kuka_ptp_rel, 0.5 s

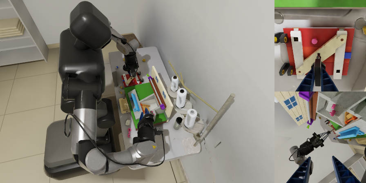R joints 11 -71 10 -97 32 -63 98, 266 -209 222, 23 93 -29, -53 -13 -84, 39. L joints -33 60 -47 -120 -124 -85 -61, 276 236 79, 2 -1 -100, -100 -6 -2, 10. Camera 115 -677 1085, 14 58 -80, 97 -23 0

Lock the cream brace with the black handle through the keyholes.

R: GRIP(39.4)
L: PTP_REL {A1 -4.74, A2 2.36, A3 -7.74, A4 1.45, A5 1.19, A6 5.62, A7 -2.49}
L: GRIP(0.0)
